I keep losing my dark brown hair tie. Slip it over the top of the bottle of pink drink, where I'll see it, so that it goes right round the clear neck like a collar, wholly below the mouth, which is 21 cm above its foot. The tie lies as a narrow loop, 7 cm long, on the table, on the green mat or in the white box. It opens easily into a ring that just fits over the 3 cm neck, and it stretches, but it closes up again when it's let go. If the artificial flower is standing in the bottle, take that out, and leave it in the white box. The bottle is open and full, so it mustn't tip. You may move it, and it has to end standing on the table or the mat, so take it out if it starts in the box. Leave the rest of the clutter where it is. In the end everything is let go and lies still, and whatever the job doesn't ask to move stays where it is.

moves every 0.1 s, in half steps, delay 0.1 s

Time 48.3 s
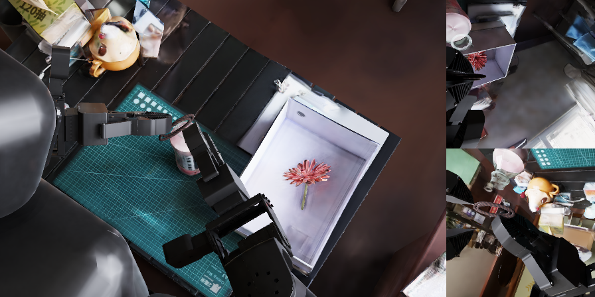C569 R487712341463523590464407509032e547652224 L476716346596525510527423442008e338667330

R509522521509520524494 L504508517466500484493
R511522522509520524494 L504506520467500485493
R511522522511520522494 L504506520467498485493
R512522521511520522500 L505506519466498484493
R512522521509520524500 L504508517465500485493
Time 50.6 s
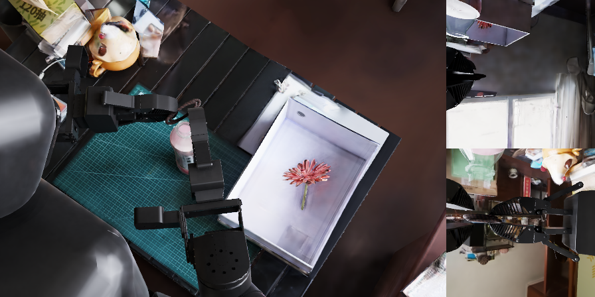C569 R486719353486500599500400500017e532673231 L478719354600500503500400500008e346675330

R502502499500500500495
R500502497500500500495
R499502498500500500495
R499502498500500500495
R500502500500500500495
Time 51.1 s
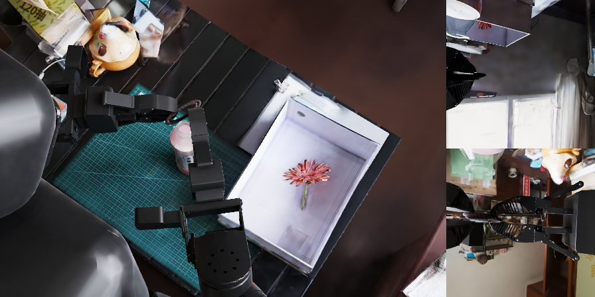C569 R486719353485499599500400499010e532673231 L478719354600500503500400500008e346675330

R500502500500500500495
R500502500500500500507
hold
hold
hold
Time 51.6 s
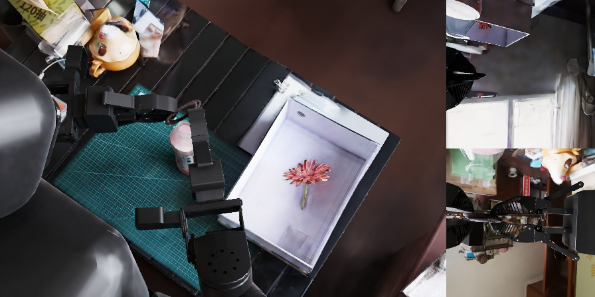C569 R486719353485499599500400499010e532673231 L478719354600500503500400500008e346675330

R499504493 L500502503
R500508484 L499506506
R498508478 L499508508
R498508478 L501508507
R498508478 L501506507
R498508478 L501506507
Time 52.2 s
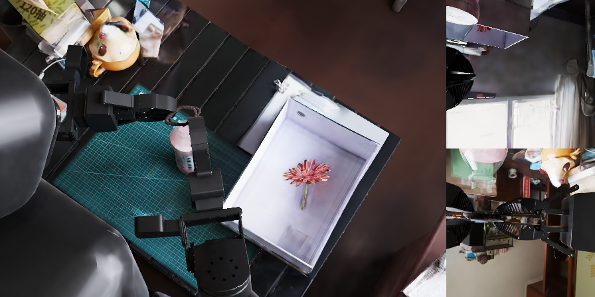C569 R486721349485499599500400499010e532673229 L477721355600500503500400500008e347675330

R501508479 L501506507
R503510479 L499508508
R504508486 L500504510
R508506494 L499502511
R510504497 L499500511
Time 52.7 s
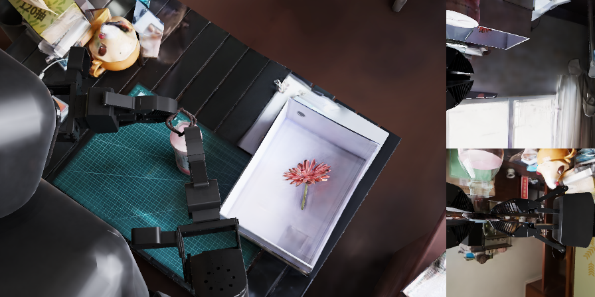C569 R485722345485499599501400499010e531673228 L478722355600500501500400501008e348676331

R510504497 L499500511
R510504497 L499500511
R510504497 L499500511
R510504497 L499500511
R510504497 L499500511
R510504497 L499500511
R510504497 L499500511
R510504497 L499500511
R510504497 L499500511
R510504497 L499500511
R510504497 L497500513502498499506
R510504497 L497500513
R510504497 L497502515
R510504497 L498502517
R510504497 L497500515
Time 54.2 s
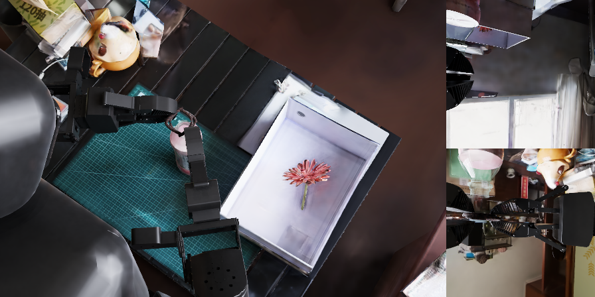C569 R485722345485499599501400499010e531673228 L477722355600499501499400501008e348676331

R510504497 L497500515
R510504497 L499502514
R510504497 L499502514
R509504498 L499500514
R509504498 L497500513
R509504498 L497500513
R509504498 L497500513
R509504498 L497502513
R509504498 L497502513
R509504498 L497500513
R509502498 L497500513
R509502498 L497502513
R509502498 L497502513
R507502499 L497500513
R507502499 L497500513
R507510499 L497508513
R508518501 L500518513
R508524501 L499524511
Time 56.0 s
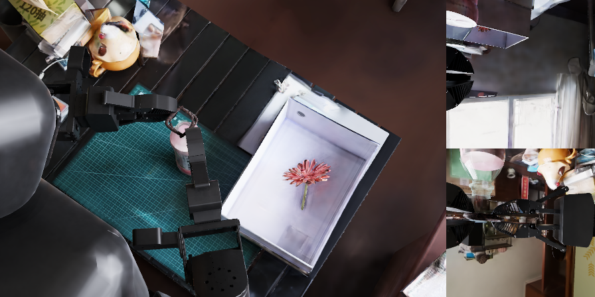C569 R485723345485499599501400499010e531673228 L478723356600499501499400501009e349676331

R507524499 L499524508
R506524501 L499524508
R506526501 L499524508
R504524499 L498524507
R504524499 L498524507
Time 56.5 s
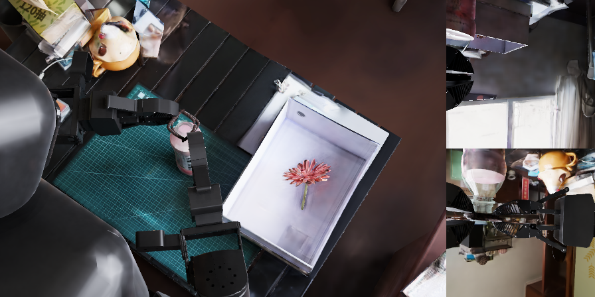C569 R486728345485499599500400499010e529675229 L478728356600499502499400501009e351678331

R504524499 L498524507
R506524501 L498524507
R504516499 L499516506
R503506500 L499506506
L499502506
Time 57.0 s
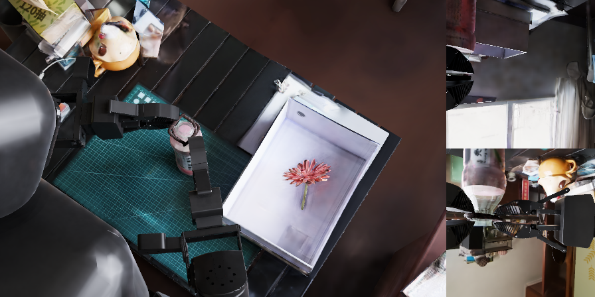C569 R486733345485499599500400499010e528676231 L478732356600499502499400501009e354679330

L499502506
L499502506
L498502504
L498502504
L498502504
L498502504
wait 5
R503500500500500500514 L500500503501500502514
R503500500500500500507 L500500503501500502508
L500500497500500500505
R494494502 L501500489
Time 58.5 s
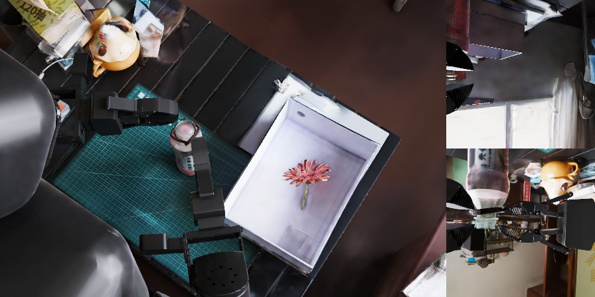C569 R487734345486500599500400500018e528676230 L477733358600500503500400499017e354679331

R494494502 L501500489
R496496501 L502500493
R503496495 L491500502
R511496485 L481500508
R520492468500500500507 L463494512500500500508
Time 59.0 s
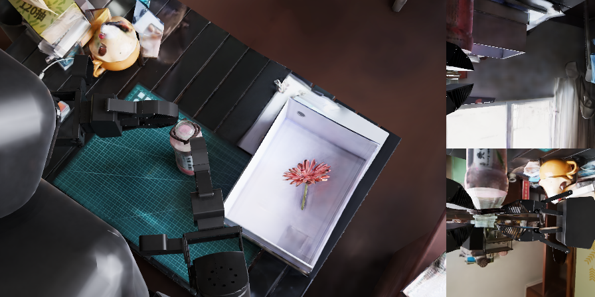C569 R487733344485499599500400499018e528675230 L476732357600499503499400500017e353679331

R521486457499500498507 L452486511500500500508
R518480446500500500514 L442478509500500500514
R516474443500500500510 L440474505500500500510
R515474439498500501515 L437472505498500501515
R516472440498500501511 L438472507498500501511
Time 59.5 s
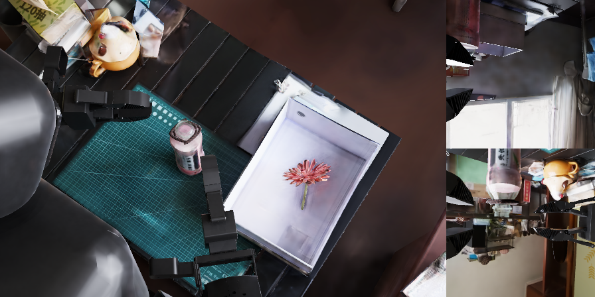C569 R492728332485499599500400499031e533669222 L464728360600499502499400500031e344672332

R508486462498500501507 L464484504500500500507
R501496486 L489496499
L499498498
hold
hold
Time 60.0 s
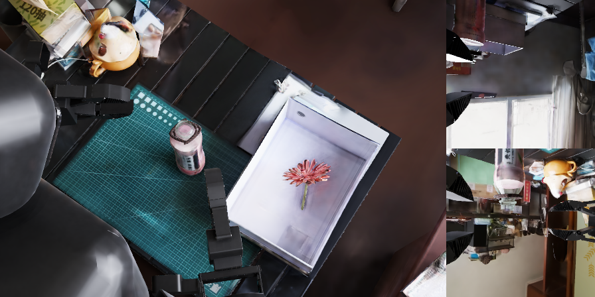C569 R494725327485500599500400500040e535665217 L457725360600500502500400500039e339667333

hold
hold
hold
hold
hold
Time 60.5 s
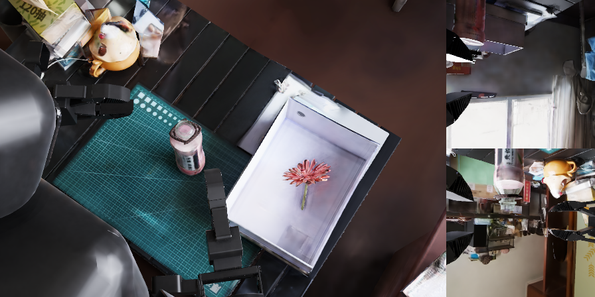C569 R493725326485500599500400500040e535665217 L457725360600500502500400500039e339667333

hold
hold
hold
hold
hold
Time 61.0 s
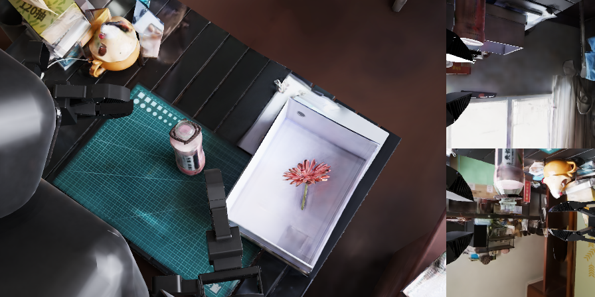C569 R493725326485500599500400500040e535664217 L457725360600500502500400500039e339667333

done
